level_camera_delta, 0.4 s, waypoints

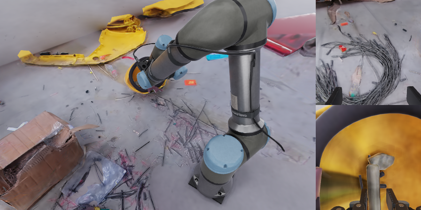R -73 735 883, -34 90 28, -56 -44 71, 30. L -565 360 -133, -43 86 28, 57 2 82, 87. Camera 795, -1 73 68, 100 1 0

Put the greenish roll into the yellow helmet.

R512463492500500500501 L500500500500500500501
